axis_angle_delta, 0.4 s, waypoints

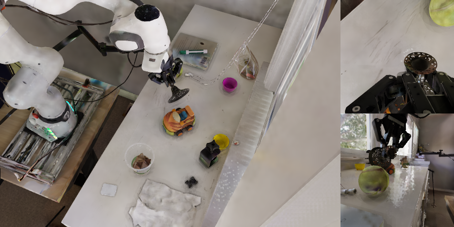R 437 192 90, 16 10 -98, 66 73 18, 25. Camera 679 -485 1009, -18 50 -85, 94 33 0

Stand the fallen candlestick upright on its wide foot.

position: 1.2 0.2 -0.1; rotation: 0.46 0.52 -0.72 23.5; gripper: 0.0
